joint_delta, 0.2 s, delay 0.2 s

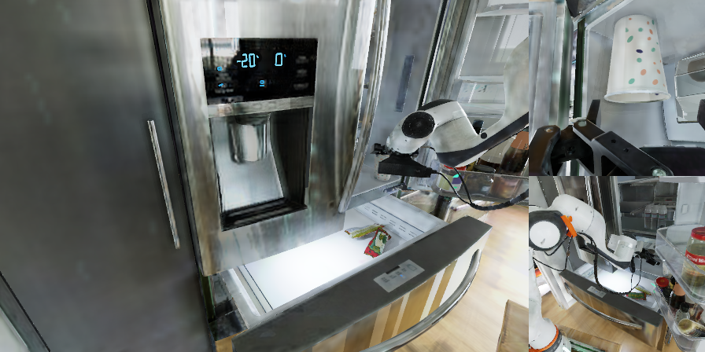R joints -45 16 12 -116 -102 154 118, 587 -422 392, 40 -74 -54, 88 47 0, 88. Camera 268 547 747, 65 -63 -43, -70 -71 -2

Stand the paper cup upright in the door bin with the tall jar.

R500543495532469499523500
